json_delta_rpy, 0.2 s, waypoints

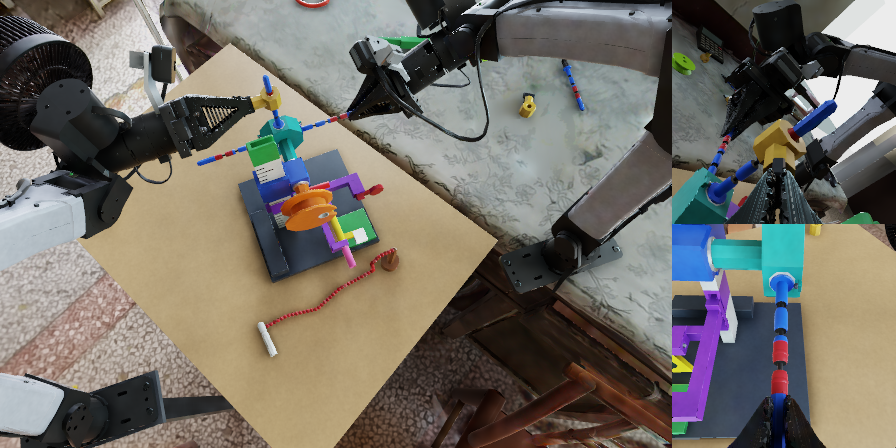R 293 -129 166, -2 87 -50, 100 4 2, 7. L 287 35 258, 5 -100 1, -70 -3 71, 5. Camera -83 15 709, 36 -10 -93, -32 -95 -2

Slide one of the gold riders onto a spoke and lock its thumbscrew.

{"right": {"position": {"x": -0.2, "y": -0.1, "z": -0.2}, "grip": 0.05}, "left": {"position": {"x": -0.1, "y": -0.2, "z": 0.0}, "rotation": {"roll": 1.2, "pitch": -28.0, "yaw": 0.1}, "grip": 0.00}}
